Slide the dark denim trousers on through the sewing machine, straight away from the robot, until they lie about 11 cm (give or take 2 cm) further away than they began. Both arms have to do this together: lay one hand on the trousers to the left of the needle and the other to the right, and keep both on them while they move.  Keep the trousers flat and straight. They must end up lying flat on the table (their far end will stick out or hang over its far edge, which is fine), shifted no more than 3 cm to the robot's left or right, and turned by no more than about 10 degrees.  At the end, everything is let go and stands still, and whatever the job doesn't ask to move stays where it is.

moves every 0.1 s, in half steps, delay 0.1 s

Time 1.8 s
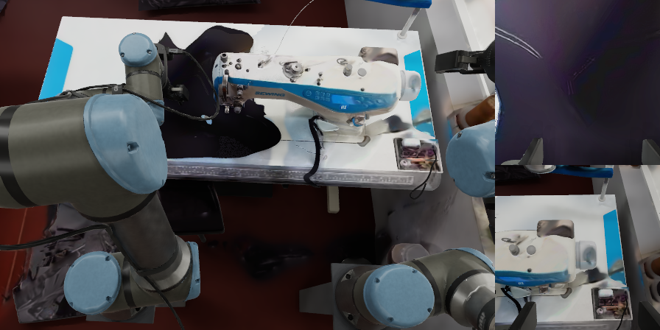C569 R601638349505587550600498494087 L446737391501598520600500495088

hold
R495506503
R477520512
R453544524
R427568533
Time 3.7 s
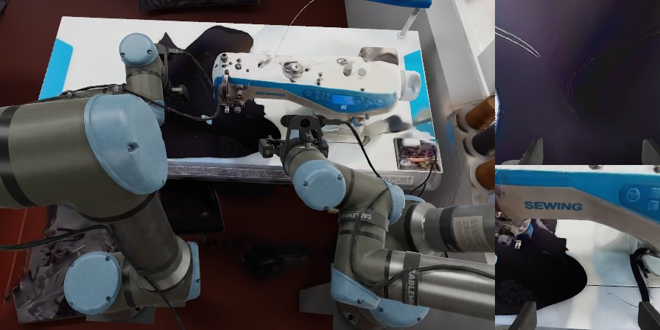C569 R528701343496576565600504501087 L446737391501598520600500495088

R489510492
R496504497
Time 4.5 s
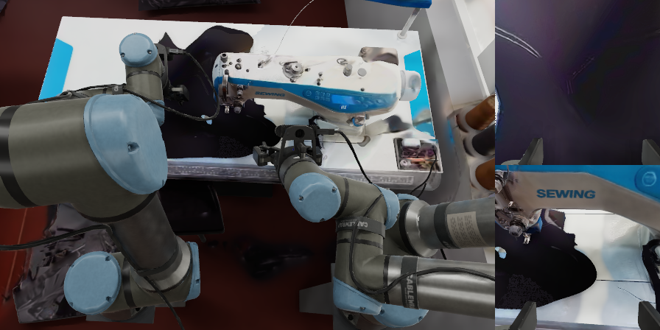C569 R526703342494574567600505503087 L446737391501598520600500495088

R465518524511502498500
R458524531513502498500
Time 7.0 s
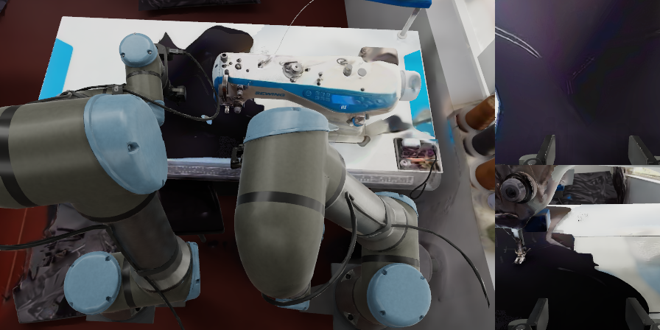C569 R513735360505536593600500494062 L446737391501598520600500495061

R500508500500500500460 L500510500500500500460
R500506500500500500460 L500508500500500500460
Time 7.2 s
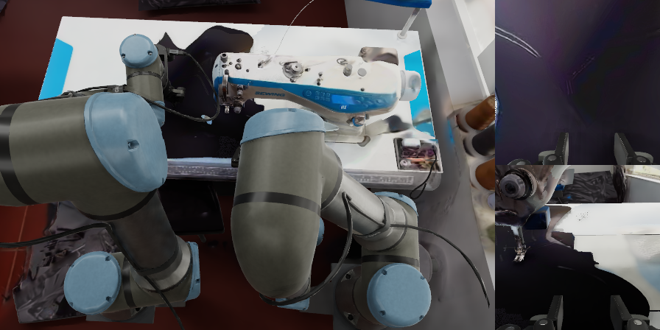C569 R513736360505536593600500494038 L446738391501598520600500495037

R500508500500500500470 L500508500498500500472
R500508500500500500485 L500508500498500500488
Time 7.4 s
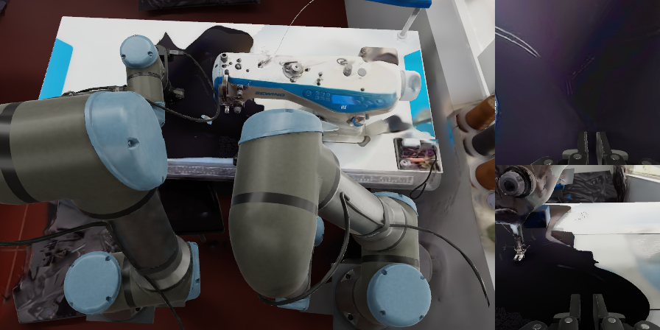C569 R513736360505536593600500494015 L446738391501598520600500495012

R500508500500500500495 L500508500
R500504500 L500504500
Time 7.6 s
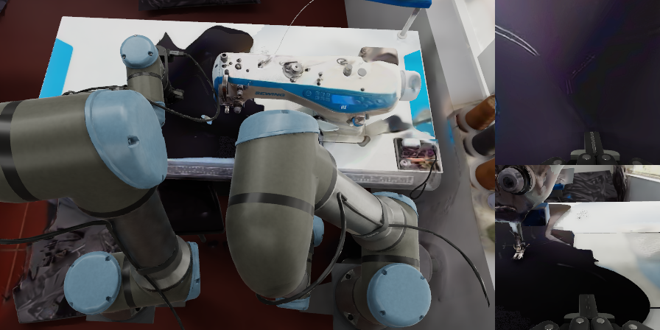C569 R513737360505536593600500494000 L446739391501598519600500495000

R498504500 L500504500
R498504500 L500506500
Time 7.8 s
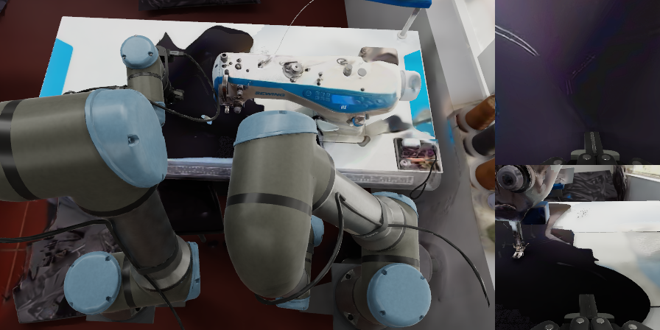C569 R513737360505536593600500494000 L446739391501598519600500495000

R500506500 L500508500
R500506500 L500508500
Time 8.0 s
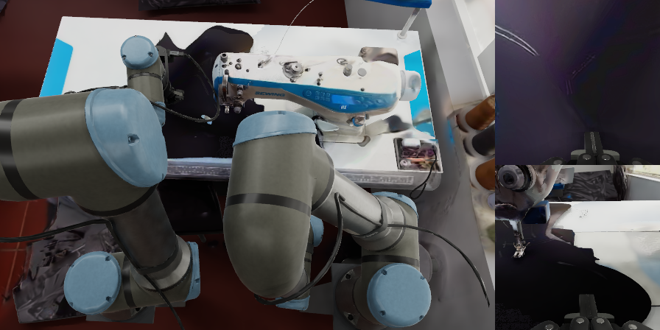C569 R513737360505536593600500494000 L446739391501598519600500495000

R500506500 L500506500
R500506500 L500508498
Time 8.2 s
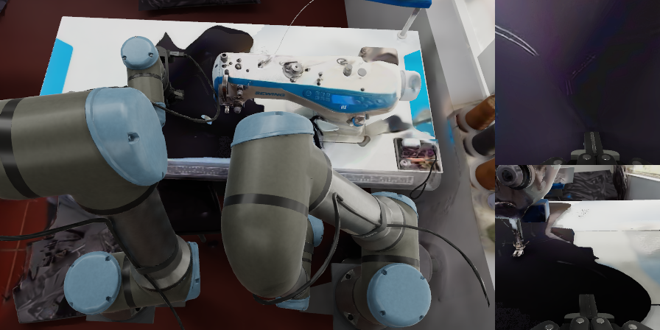C569 R513738360505536593600500494000 L446740391501598520600500495000

R500506500 L498508498
R500506500 L498508498
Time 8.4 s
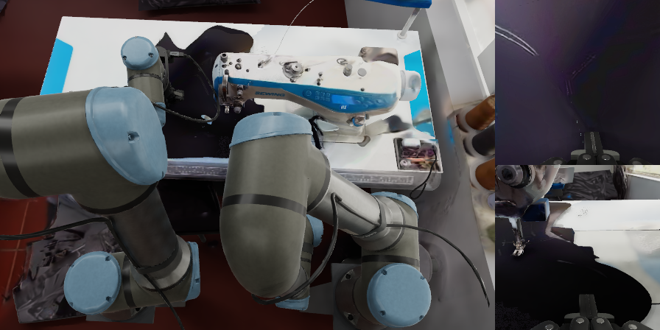C569 R513738360505536593600500494000 L446740391501598520600500495000

R500504500 L498506498
L500506498
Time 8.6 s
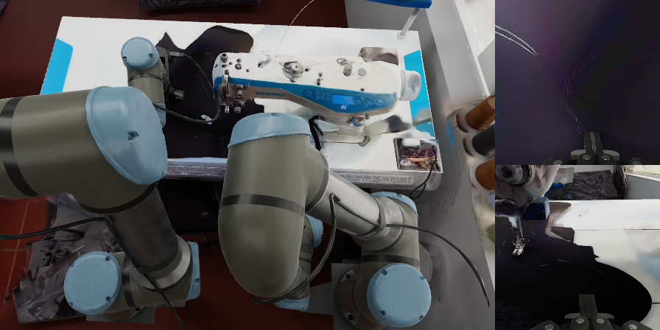C569 R513739360505536593600500494000 L446740391501598520600500495000

L500506498
L500506498
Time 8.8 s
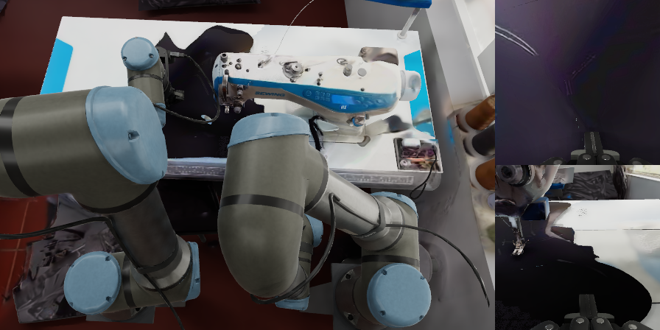C569 R513739360505536593600500494000 L446740391501598520600500495000

L498504498
L498504498
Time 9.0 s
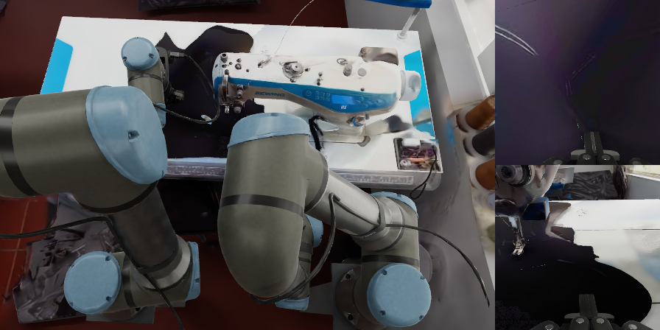C569 R513739360505536593600500494000 L446740391501598520600500495000

L498504498
L500504498
L500502498
hold
R499504504 L500502502
R501504506 L499502504
R501504514 L500502512
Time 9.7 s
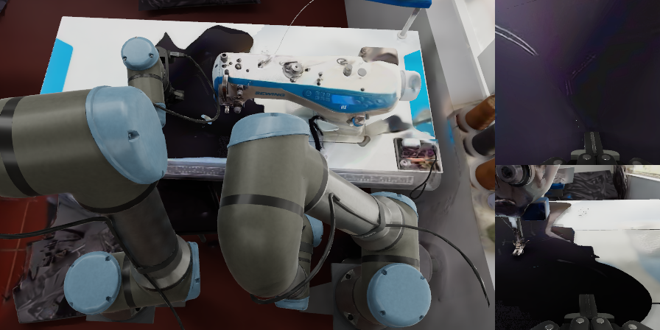C569 R513739360505536593600500494000 L446740391501598520600500495000

R501504518 L501504516
R501502527 L502504525
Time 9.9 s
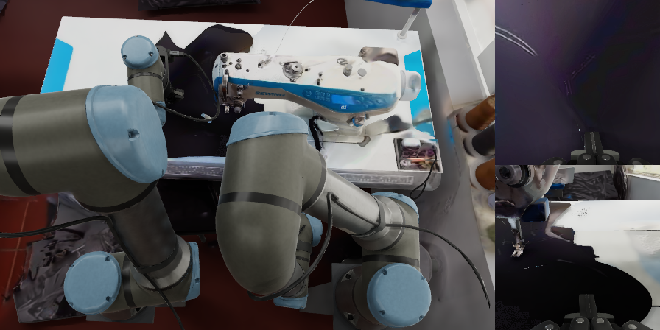C569 R513739362505536593600500494000 L446740393501598520600500495000

R503504529 L503504529
R504504533 L502504531
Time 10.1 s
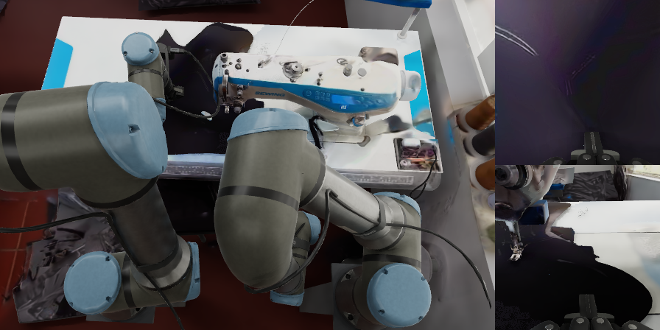C569 R513738364505536593600500494000 L446740395501598520600500495000

R502504531 L503504529
R502504531 L501504529
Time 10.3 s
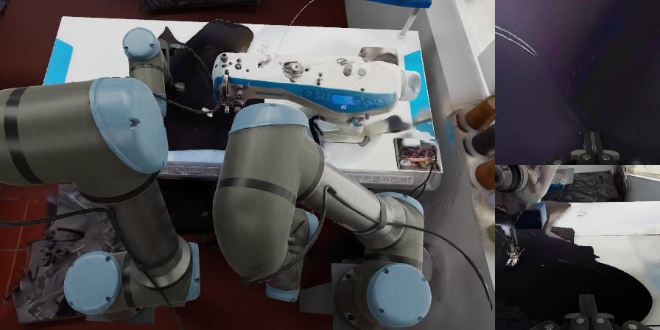C569 R513739367505536593600500494000 L446740398501598520600500495000

R502504531 L501504529
R502504533 L502504531
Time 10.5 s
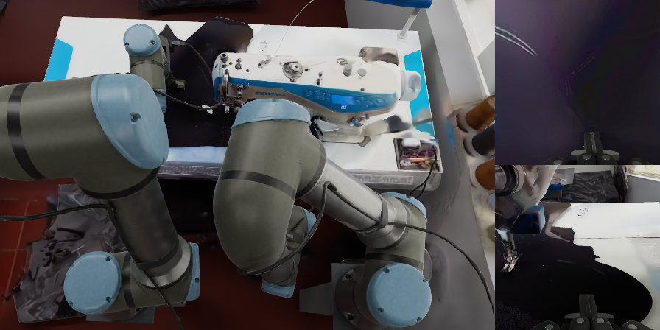C569 R514738370505536593600500494000 L446740401501598520600500495000

R503504529 L503504529
R503504529 L503504529
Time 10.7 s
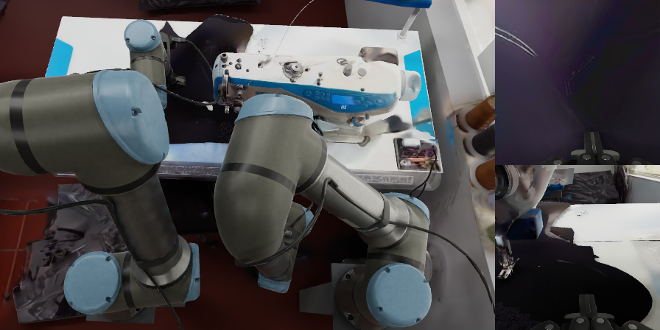C569 R514738373505536593600500494000 L447740404501598520600500495000

R502504531 L500504531
R502504533 L500504533
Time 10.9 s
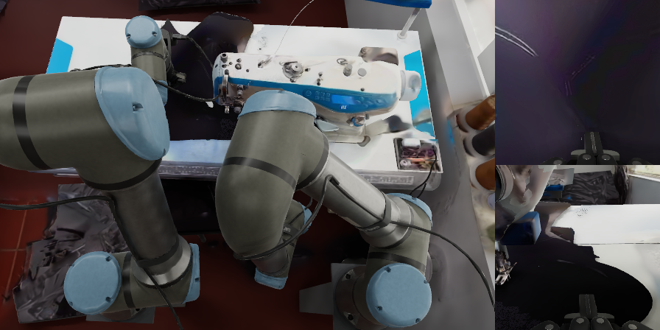C569 R514739376505536593600500494000 L447740406501598520600500495000

R500504531 L501506529
R503504529 L503506529
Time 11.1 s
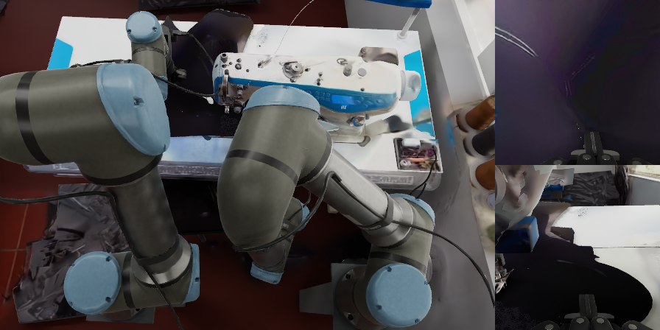C569 R514738379505536593600500494000 L447740409501598520600500495000

R502504531 L503506529
R502504531 L503504529
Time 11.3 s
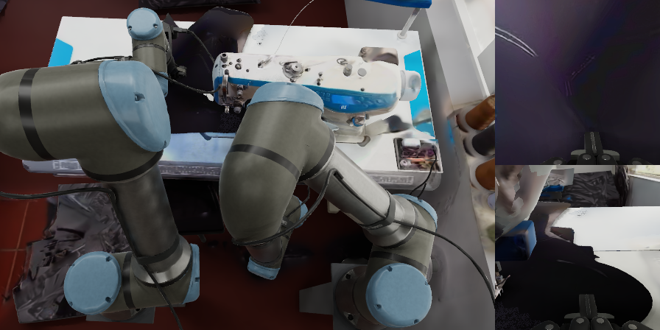C569 R514738380505536593600500494000 L447740411501598520600500495000

R503504529 L501504527
R503504519 L501504516
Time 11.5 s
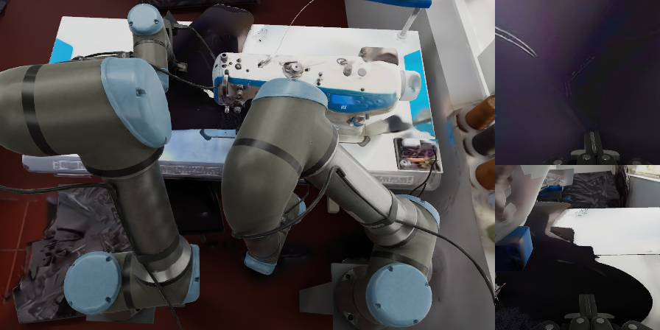C569 R514738384505536593600500494000 L447740415501598520600500495000

R501504516 L501506516
R501504516 L501506514
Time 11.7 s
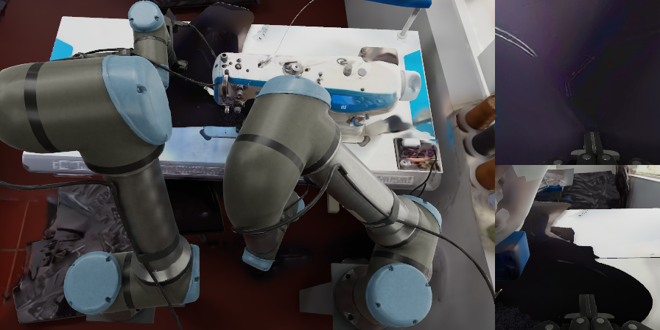C569 R514738386505536593600500494000 L447740416501598520600500495000

R501504514 L501506514
R502504511 L501506508
